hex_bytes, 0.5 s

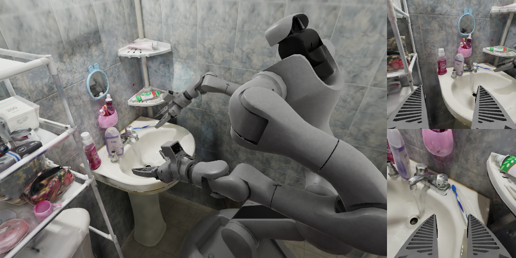R -207 714 1118, -72 69 4, -11 -16 98, 71. L -168 586 642, -70 38 60, 65 -1 76, 119. Base. Camera 775, 0 56 83, 100 0 0

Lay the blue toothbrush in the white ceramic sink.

9D4989A758D67AB6E576E80080080080080080001B800800800
